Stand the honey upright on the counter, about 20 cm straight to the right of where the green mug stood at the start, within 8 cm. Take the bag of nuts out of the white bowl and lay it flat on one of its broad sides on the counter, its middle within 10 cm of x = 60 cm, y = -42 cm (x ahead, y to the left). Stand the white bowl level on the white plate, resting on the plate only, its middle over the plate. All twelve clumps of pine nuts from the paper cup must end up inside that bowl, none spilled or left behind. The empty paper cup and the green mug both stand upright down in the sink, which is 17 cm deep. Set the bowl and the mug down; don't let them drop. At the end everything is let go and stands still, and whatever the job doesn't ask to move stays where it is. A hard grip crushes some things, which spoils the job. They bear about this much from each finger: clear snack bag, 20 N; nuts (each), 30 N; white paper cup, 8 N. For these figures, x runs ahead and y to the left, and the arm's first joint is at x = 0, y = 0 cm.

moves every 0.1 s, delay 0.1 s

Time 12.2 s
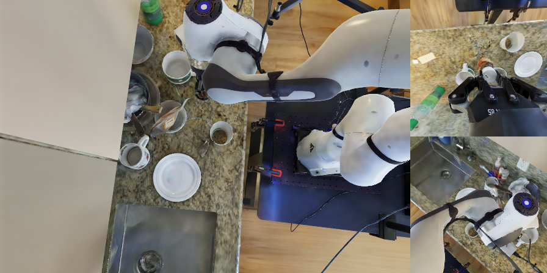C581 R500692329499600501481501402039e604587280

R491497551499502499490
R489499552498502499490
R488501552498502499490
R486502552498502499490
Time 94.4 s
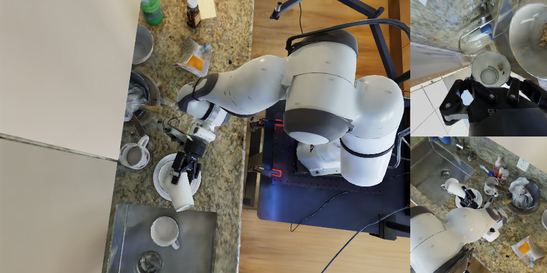C581 R478714240465492407540589478081e555612291

hold
hold
hold
hold
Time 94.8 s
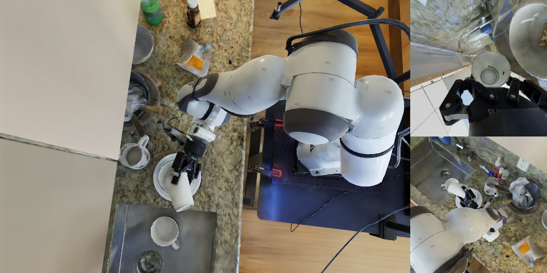C581 R478714240465492407540589478081e555612291

hold
hold
hold
R501497500505501503500
R501495500510501506500
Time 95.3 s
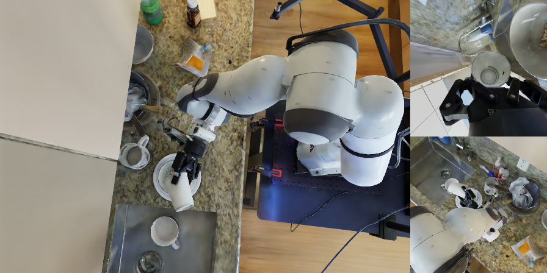C581 R478713240465492407539589478081e555611290

R502493499517501510500
R503492499522501513500
R504490496524498515500
R504488494524496516500
